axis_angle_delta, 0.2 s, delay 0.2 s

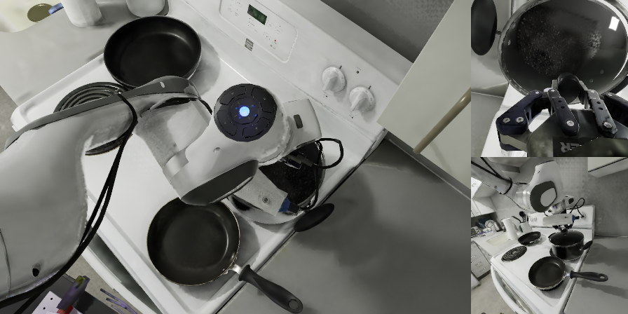R 604 -180 173, 41 0 -91, 2 100 1, 35. Camera 260 -288 825, 40 23 -89, 49 -87 0

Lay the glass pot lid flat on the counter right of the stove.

position: 0.3 -0.3 3.7; rotation: -0.55 -0.66 -0.52 1.1; gripper: 0.0
